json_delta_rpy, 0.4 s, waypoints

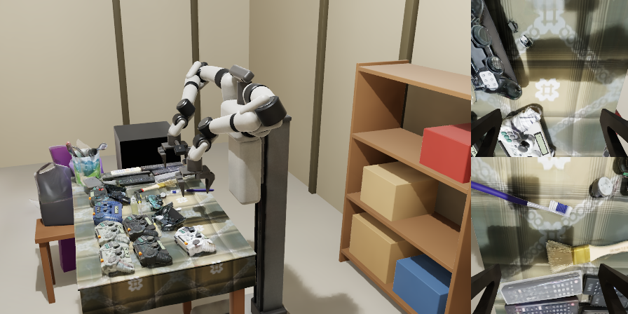R 286 -158 125, 0 1 -100, 100 2 0, 89. L 287 160 127, 1 1 -100, -100 1 -1, 89. Base. Camera 686 1665 830, -33 -88 -34, -94 35 0

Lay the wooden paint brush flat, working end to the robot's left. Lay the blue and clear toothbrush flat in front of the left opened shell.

{"right": {"position": {"x": 17.5, "y": -8.6, "z": -11.8}, "rotation": {"roll": 0.1, "pitch": -1.0, "yaw": 26.4}}, "left": {"position": {"x": -21.2, "y": -68.4, "z": -14.6}, "rotation": {"roll": -0.7, "pitch": 0.4, "yaw": -26.6}, "grip": 0.94}, "base": {"forward": 0.1, "left": 0.0, "turn_left": 0.0}}
